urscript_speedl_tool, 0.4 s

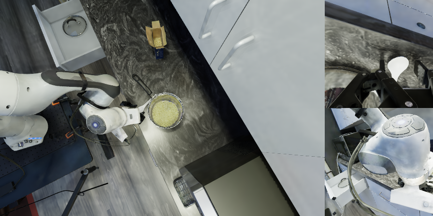R -123 879 174, 30 90 32, -72 -1 69, 52. Camera 897, 0 98 21, 100 0 0

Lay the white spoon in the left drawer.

speedl(in_tool([0.002, 0.000, 0.007, 0.00, 0.00, 0.00]), a=5)
rq_move(103)
